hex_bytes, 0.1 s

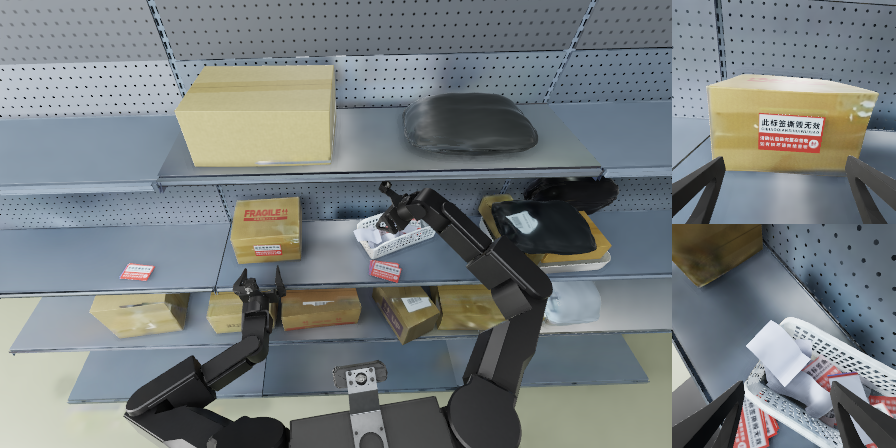R 137 764 727, -52 76 38, 59 0 81, 67. L -234 844 597, -5 -12 99, 100 -7 4, 94. Base. Camera 925, -1 73 68, 100 2 0

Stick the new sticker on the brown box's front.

75E87976E7FE8067F05178008008008008008000DB800800800
